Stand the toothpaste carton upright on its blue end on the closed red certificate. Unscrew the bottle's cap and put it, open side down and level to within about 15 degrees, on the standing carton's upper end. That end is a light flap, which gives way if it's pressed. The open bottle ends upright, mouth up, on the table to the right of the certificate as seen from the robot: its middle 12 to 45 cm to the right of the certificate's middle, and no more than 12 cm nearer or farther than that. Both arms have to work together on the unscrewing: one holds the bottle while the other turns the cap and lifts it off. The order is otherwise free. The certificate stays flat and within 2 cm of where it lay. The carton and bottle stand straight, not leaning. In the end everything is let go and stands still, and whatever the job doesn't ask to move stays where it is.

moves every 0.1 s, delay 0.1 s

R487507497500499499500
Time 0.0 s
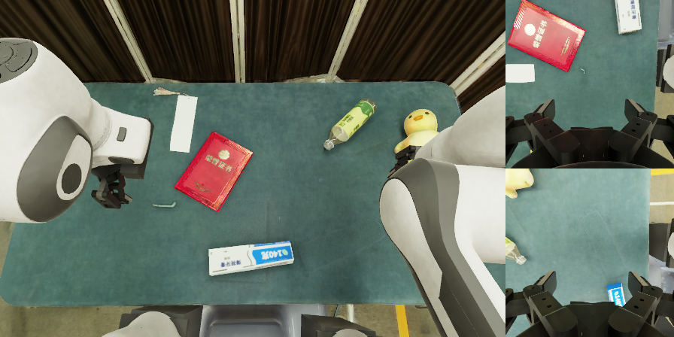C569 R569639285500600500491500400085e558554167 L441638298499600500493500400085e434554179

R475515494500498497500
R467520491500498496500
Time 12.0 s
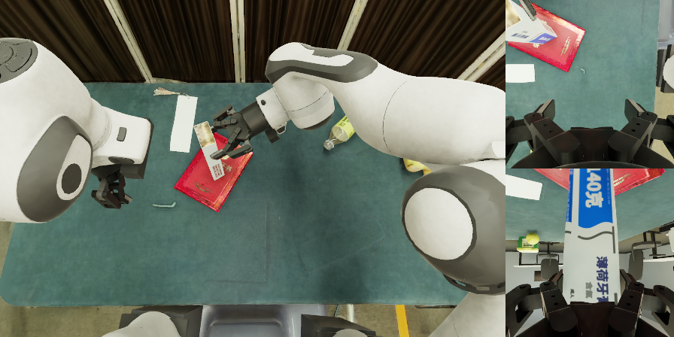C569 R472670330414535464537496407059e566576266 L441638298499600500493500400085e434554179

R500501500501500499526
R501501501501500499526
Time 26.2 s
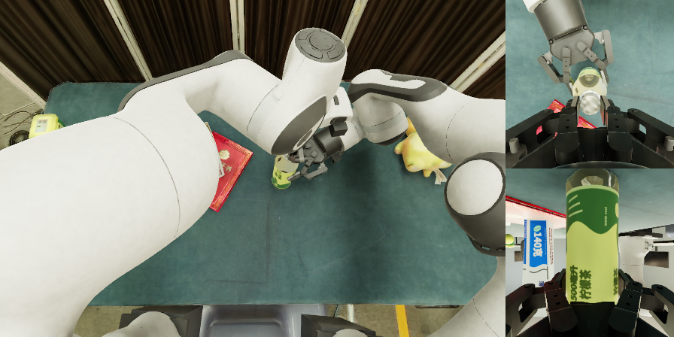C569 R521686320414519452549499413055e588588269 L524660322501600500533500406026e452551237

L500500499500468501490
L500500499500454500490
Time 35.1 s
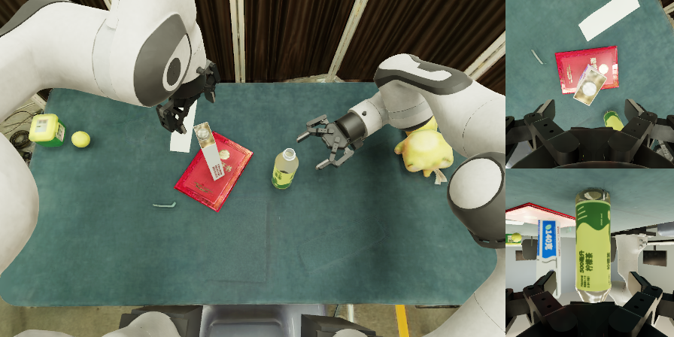C569 R536683329414519452549499413085e592593270 L472635330500600500560500580085e438546218

done
